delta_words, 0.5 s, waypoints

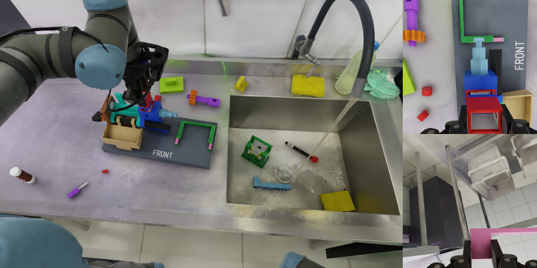R -246 702 -372, -81 51 28, -42 -19 -89, 25. L -187 579 439, 1 100 0, -19 0 -98, 36. Camera 1020, -4 88 48, 100 4 0

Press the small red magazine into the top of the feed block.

R right 0 tipaway 0 close 25 L down 7 away 1 tipaway 0 close 36
